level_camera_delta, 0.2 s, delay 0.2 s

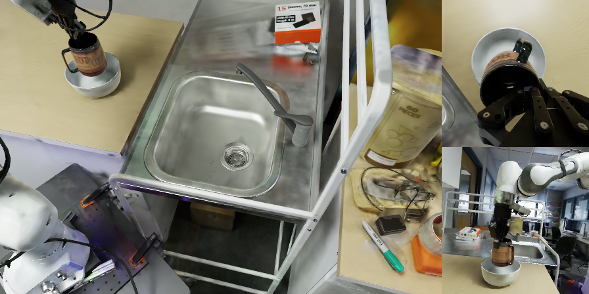R -446 649 854, -7 100 6, -79 -9 60, 8. Camera 809, 0 82 57, 100 0 0

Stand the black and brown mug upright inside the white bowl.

R499560496500500500492
